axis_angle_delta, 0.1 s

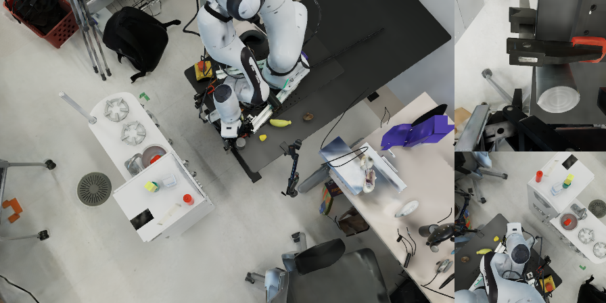R 305 178 591, -3 36 -93, -100 -10 -1, 82. Camera 535 456 2027, -11 -18 -98, -85 53 -1

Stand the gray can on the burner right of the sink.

position: 0.2 0.2 -0.5; rotation: 0.00 0.59 -0.81 1.1; gripper: 8.2
